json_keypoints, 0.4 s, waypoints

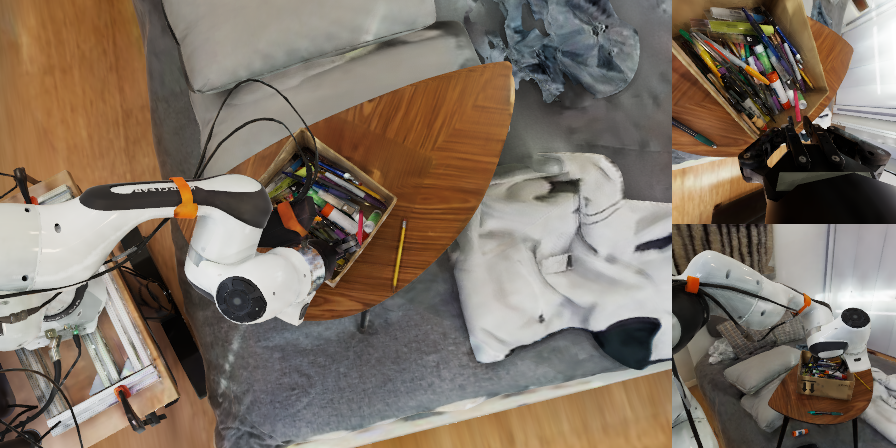R 550 -231 130, 53 10 -84, 84 -13 52, 18. Camera 455 -373 1290, 8 16 -98, 88 -48 0
{"arm": {"points": [485.6, -243.4, 230.4, 533.6, -228.9, 119.8, 565.5, -233.7, 139.4]}}

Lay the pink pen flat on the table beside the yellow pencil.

{"arm": {"points": [490.8, -235.3, 224.2, 542.6, -221.2, 115.2, 574.0, -223.6, 136.4]}}
